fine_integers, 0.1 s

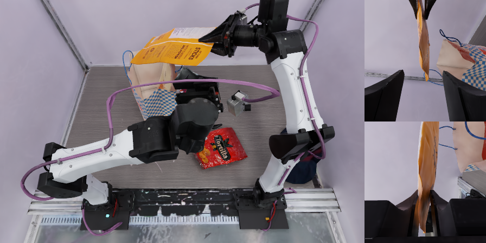R 383 -68 462, 40 88 -25, -7 -24 -97, 15. L 232 -22 465, 98 -20 -7, -13 -28 -95, 57. Camera -115 -6 855, 50 1 -87, -1 -100 -1
38328,-6803,46160,-18021,3504,-3293,1521,23172,-2193,46483,-14089,12787,-15200,5731

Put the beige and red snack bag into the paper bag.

38033,-6629,45847,-18074,3473,-3041,1130,22608,-2564,46252,-13578,13013,-14996,5834
